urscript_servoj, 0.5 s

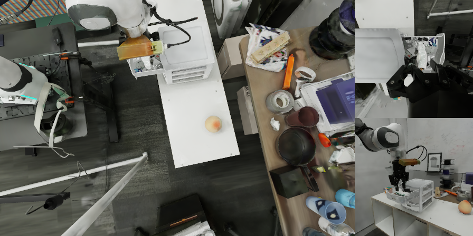R joints 1 6 -1 -125 0 132 -91, 554 0 170, 1 0 -100, -100 0 -1, 53. Camera 627 -370 860, 2 13 -99, 99 -15 0
servoj([0.0161, 0.1125, -0.0158, -2.1739, -0.0009, 2.3090, -1.5823])
rq_move(101)

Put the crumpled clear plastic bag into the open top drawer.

servoj([0.0186, 0.0139, -0.0153, -2.0466, -0.0008, 2.0657, -1.5791])
rq_move(1)
